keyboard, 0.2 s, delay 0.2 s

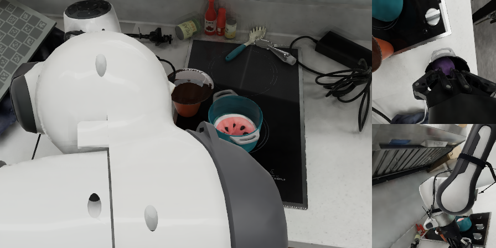R -145 718 542, 0 100 0, -46 0 -89, 25. Camera 758, 0 76 65, 100 1 0

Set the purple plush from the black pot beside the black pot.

> d1 r21 s4 x25
